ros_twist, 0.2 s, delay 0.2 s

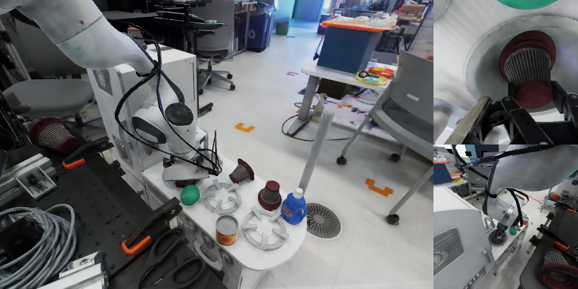R 594 173 18, 23 32 -92, -81 59 0, 46. Camera 232 -334 595, 59 56 -59, 70 -71 3

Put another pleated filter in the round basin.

twist: {linear: {x: -0.001, y: -0.002, z: -0.002}, angular: {x: 0.00, y: 0.00, z: 0.00}}
gripper: {position: 0.006}
